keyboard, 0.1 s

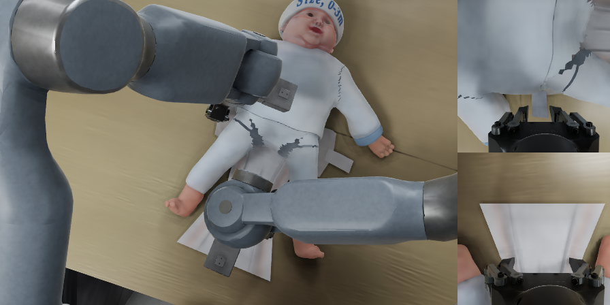R 23 1081 100, 3 100 8, -92 0 39, 85. L -27 1047 311, -19 98 10, -31 4 -95, 35. Camera 1090, 0 98 20, 100 0 0

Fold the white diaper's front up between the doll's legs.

R> x17 L> z6
